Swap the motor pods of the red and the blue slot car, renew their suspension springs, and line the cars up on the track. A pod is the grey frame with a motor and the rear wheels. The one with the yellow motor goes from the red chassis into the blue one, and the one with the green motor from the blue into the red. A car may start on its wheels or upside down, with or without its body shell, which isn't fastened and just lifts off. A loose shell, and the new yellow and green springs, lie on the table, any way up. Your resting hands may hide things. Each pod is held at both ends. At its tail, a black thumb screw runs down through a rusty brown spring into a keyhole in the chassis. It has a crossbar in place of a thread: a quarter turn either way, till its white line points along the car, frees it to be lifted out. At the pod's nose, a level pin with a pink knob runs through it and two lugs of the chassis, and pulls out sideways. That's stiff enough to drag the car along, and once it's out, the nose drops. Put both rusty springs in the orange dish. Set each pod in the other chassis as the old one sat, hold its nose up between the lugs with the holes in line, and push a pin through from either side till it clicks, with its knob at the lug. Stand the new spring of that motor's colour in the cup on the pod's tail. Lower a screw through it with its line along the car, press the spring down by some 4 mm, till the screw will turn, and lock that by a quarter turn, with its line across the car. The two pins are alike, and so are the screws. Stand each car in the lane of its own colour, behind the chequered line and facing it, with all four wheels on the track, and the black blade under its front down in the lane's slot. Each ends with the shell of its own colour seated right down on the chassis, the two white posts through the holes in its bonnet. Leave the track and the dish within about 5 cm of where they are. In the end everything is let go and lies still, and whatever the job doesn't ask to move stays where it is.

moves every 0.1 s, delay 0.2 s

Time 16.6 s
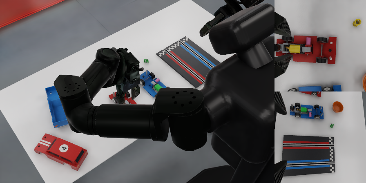C552 R567733505461590517574519565096e667683478 L488776453498600504582499558041e459684378

L503505501
L502507501499501500500e502497506
L502507501e502496507
L500502501
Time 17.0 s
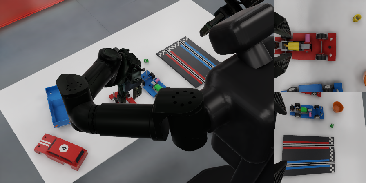C552 R567733505461590517574519565096e667683478 L490778454498600504583499556041e460685380

hold
hold
hold
L500506500
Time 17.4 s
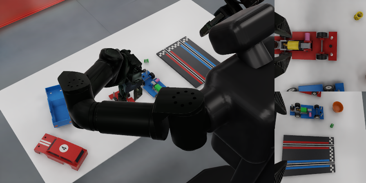C552 R567733505461590517574519565096e667683478 L490779454498600503583500556041e460684382

L500513499500501500500
L501520497
L502524496
L501519497
L500513498
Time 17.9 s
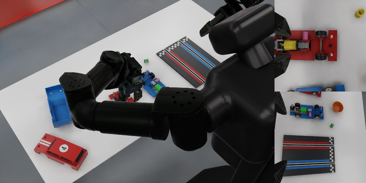C552 R567733505461590517574519565096e667683478 L490784454498600504583500555041e461686382

L500506499
L501503498
L501502499500500500471
L500502499500500500471
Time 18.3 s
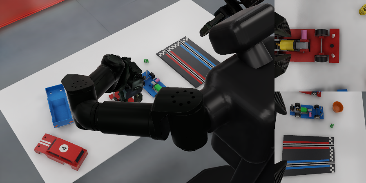C552 R567733505461590517574519565096e667683478 L490788454498600503583500555041e462688383

L501501499500500500478
L500501499500500500489
L500493499500500500489
L500486499500500500489
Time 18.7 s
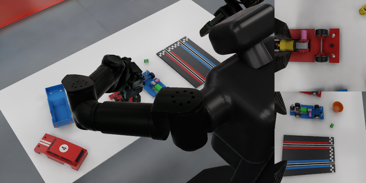C552 R567733505461590517574519565096e667683478 L490789454498600503583500555024e462688383

L502480502501496500490
L503477505501492500490
L506485505501487500490
L508493506501482501490
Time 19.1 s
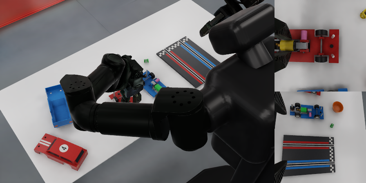C552 R567733505461590517574519565096e667683478 L491784453498600502581500559024e461687382

L510502503500484500490
L510506502501488499490
L506508502501493500490
L503508501
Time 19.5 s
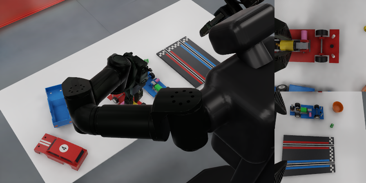C552 R567733505461590517574519565096e667683478 L494783454497600502566500575024e461689380

L501507501
L499507501
L499507501500499500490
L500504501e500495504
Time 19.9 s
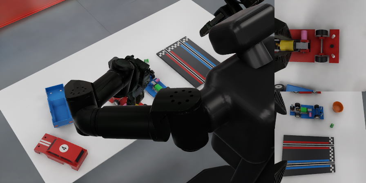C552 R567733505461590517574519565096e667683478 L495786454497600503563500578024e462691380

L500503502e500494505
L498502503
L498501502
hold
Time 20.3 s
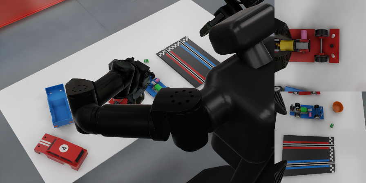C552 R567733505461590517574519565096e667683478 L495789454497600502562500578024e462691381

hold
hold
R497504497500497499460 L500500500500500500517
R493508494501495498460 L500500500500500500517
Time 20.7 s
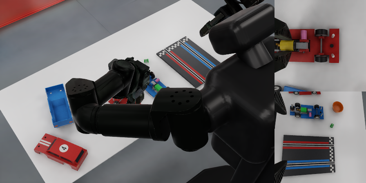C552 R567733505461590517574519565096e666683478 L495789455497600503562500578024e463691382

R485516488503491496460 L500493500500500500514
R480521482504487495460 L500485501500500500506
R483516484501490497463e482506511 L499486502
R483516486501490496474e481502511 L492483497
